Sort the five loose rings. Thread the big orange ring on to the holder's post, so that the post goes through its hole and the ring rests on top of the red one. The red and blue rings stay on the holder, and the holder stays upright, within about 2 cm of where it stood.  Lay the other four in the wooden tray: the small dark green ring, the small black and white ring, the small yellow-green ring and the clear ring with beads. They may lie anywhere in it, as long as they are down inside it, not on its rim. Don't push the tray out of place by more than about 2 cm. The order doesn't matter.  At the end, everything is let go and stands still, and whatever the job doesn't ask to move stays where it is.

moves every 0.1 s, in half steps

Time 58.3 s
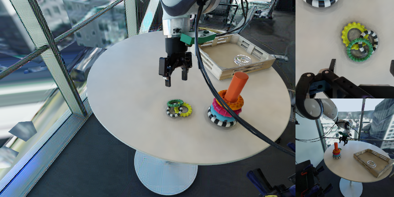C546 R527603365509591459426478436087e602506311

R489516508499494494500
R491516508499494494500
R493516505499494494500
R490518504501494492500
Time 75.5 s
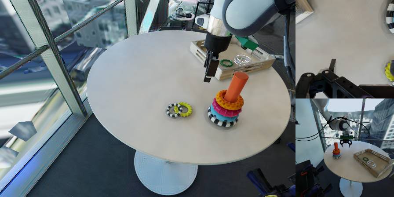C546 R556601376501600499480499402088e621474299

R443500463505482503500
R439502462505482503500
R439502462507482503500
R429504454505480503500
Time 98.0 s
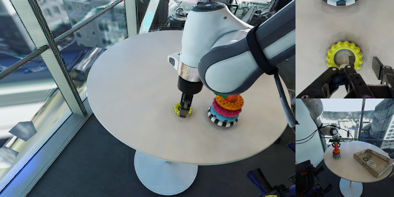C546 R534618345502600498474499403035e607478294

R495522509
R496520511
R496520511
R496518511
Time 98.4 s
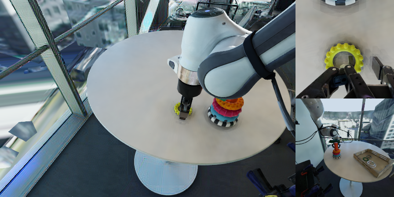C546 R534621345502600498474499403035e606479294

R496514511
R496508511
R496504511
R496502511
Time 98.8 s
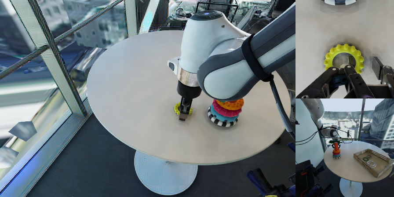C546 R534622345502600498474499403035e606480295

R496502511
R496502511
R497502509503500504464
R501502504502500502464
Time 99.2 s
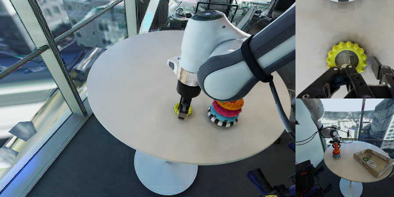C546 R533622346500600500474500403032e606480295

R502502502500500500468
R502500500500500500477
R502500498500500500486
R502500498500500500486
R502500498500500500486
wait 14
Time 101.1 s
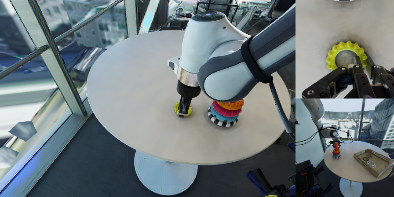C546 R533622347500600500474500403014e606480294

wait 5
R503470504
R504442510
R508428537502502500490
R515420560504502501490
R520422580
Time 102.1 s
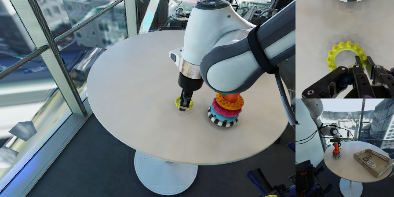C546 R534615351499600503473503404014e608477293

R518442568
R519450572502498500490
R516456578
R517454586502498500490
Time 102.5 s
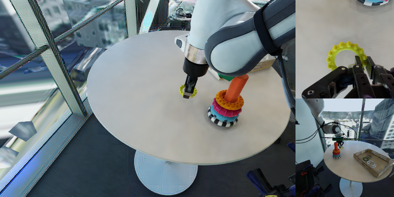C546 R538609361499600506471505404014e611475294

R513460573
R517462576502498500490
R520464580502498500490
R526462591502498500490
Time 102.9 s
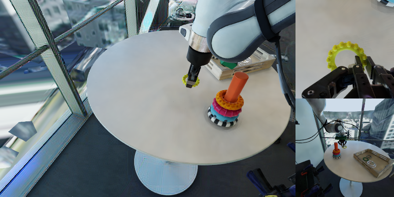C546 R541606370498600509470508405014e612475295

R519468576
R522472579500496500490
R525476583502496502490
R528476593
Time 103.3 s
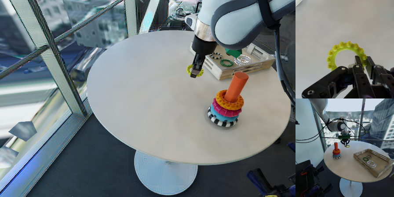C546 R546601381498599512470511405014e615476297

R522484577
R524486581500498502490
R527490583502498502490
R532488592
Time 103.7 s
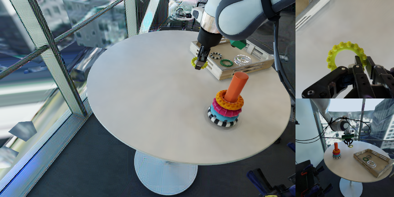C546 R552599391498599514469513406014e617476299

R522492577
R526494581500498502490
R531496584502498502490
R538494593
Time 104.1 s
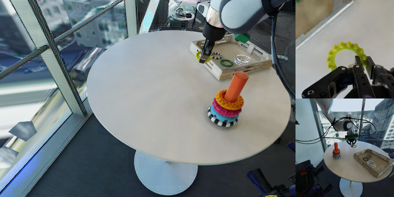C546 R558598400498599517468516406014e619478302

R530496578501498504490
R534498579503498504490
R536502581
R542502590503496504490
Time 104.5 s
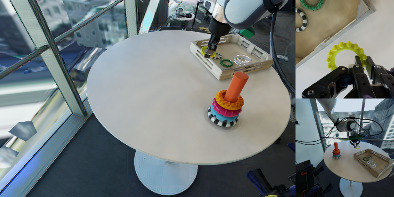C546 R566598409498598519468518407014e621480306

R529502576503496506490
R536506579503498506490
R538508581505498505490
R546508589505498507490
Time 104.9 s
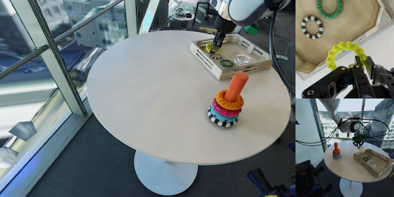C546 R572598417499598521467519408014e623483308

R534508577505496507490
R538510579505498507490
R542514580505498507490
R551516584507498507490
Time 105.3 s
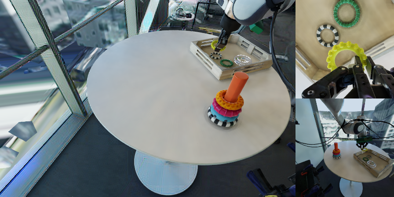C546 R580600425498597523466521408014e625486312

R539514574505496507490
R545518573507496507490
R548520575507498507490
R555522580507498507490
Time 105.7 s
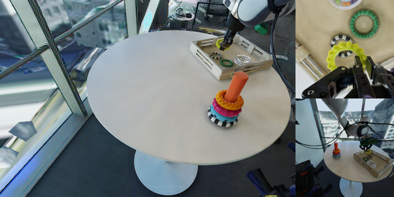C546 R589602432498597526466524409013e628489315

R543518570505498507490
R549522569507498507490
R553526570507498507490
R559532571507498507490
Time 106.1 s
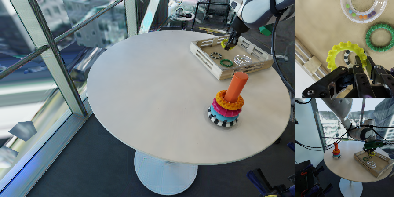C546 R599606439497596528465526410013e632493319

R547526563507496507490
R543528560507496507490
R536528553507498507490
R529526550505498507490
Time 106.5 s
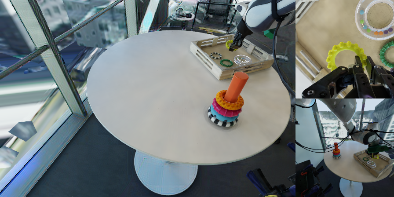C546 R607610444497595531464528411013e635497322

R526524546505498507490
R515516542505496507490
R506518535505496507490
R499518531503496508490
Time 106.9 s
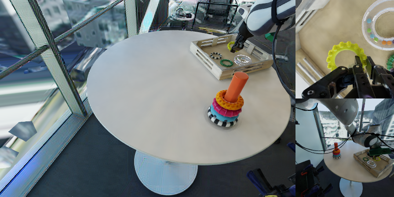C546 R611613446497595532464529411013e636500323

R495520527503496506490
R495520527503498506490
R497516529503498506490
R497516529503498506490
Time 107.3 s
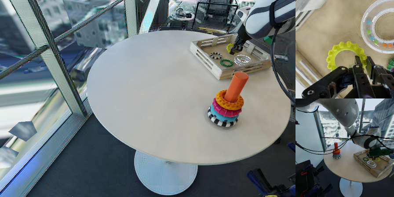C546 R611616446497595532464529411013e636502324

R497516527503498506490
R497514527503498506490
R497510527503498506490
R497506527503498506490
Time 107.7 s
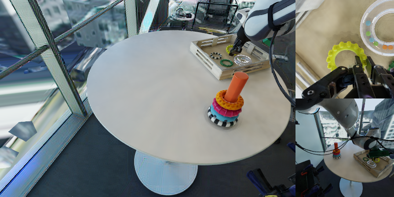C546 R611618446497595532464529411013e636503324

R497502527503498506518
R497500527503498506518
R497500527503498506518
R498500523503498506509
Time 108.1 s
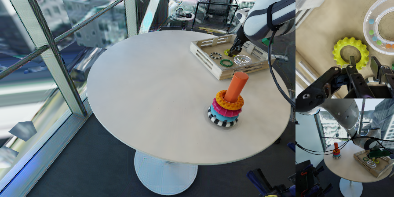C546 R610618447496595532464529411030e636504325

R499502516
R500500510
R501500504
hold
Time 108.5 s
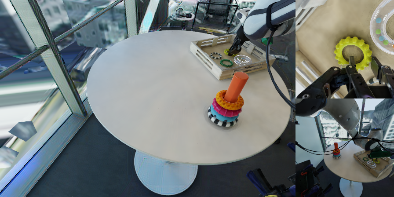C546 R610619450494594533464529411032e637506326

R498498498
R497498496
R499498496
hold
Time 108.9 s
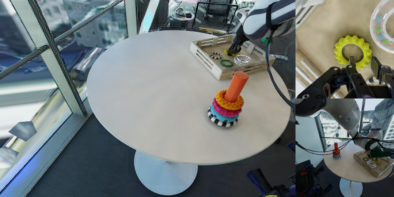C546 R610619450494594533464529411032e637506326

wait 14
R502466489
R504436479
R507396470
R508364462
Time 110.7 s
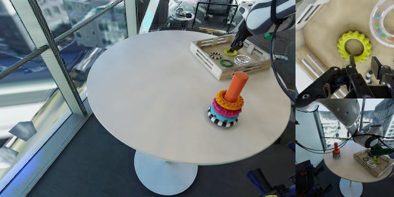C546 R610610449494593535465531412032e637500323

R511368449496500499540
R515382434494500499540
R516418430492500499540
R515446432492500499540
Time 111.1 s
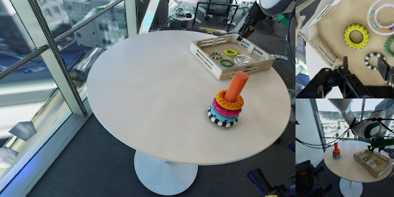C546 R611592444494593536464532412056e639486316

R509476450492500499536
R504492465492500499527
R501500480494500501519
R500502488494500501510
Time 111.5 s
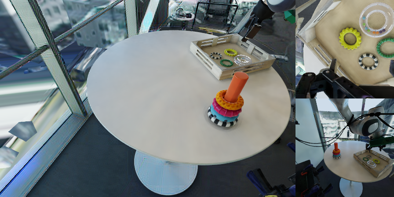C546 R612590439495594535464531412087e639481312

R499502494
hold
hold
R496498499
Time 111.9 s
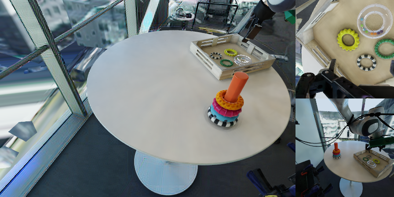C546 R613590438494594533464529411087e640481312

R496496503
R497498505
R499498506
R499500506
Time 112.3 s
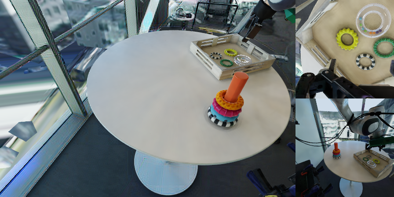C546 R612590438494594533464529411087e640481312

R499502506
R499502504
R499504504
R499504504
R499504504
R498504502
R498504502
R498504502
R501504504
R501504504
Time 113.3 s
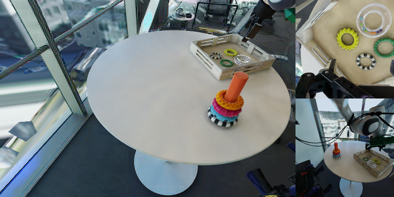C546 R612590438494594533464529411087e640481312

R500502502
hold
hold
hold
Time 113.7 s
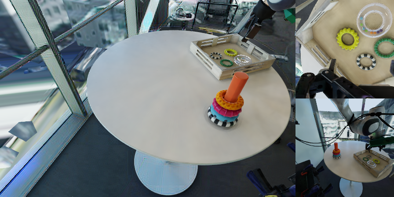C546 R612590438494594533464529411087e640482313

hold
hold
hold
hold
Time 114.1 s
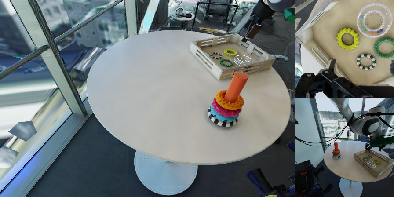C546 R612590438494594533464529411087e640482313

done
